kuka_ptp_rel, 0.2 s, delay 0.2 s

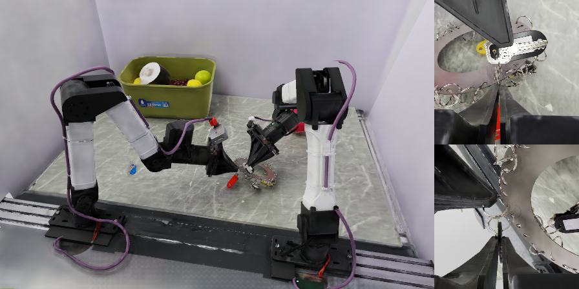R joints 13 119 81 -78 -51 -23, 229 -124 99, -45 69 -57, 18 -55 -81, 4. L joints -55 102 31 58 18 3, 209 -79 89, 28 -94 -20, -96 -29 1, 2. Camera -452 -143 705, 77 14 -62, 17 -98 0

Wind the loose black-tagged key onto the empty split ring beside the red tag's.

R: PTP_REL {A1 0.04, A2 0.33, A3 0.63, A4 -0.12, A5 -0.01, A6 0.02}
R: GRIP(0.0)
L: GRIP(0.0)
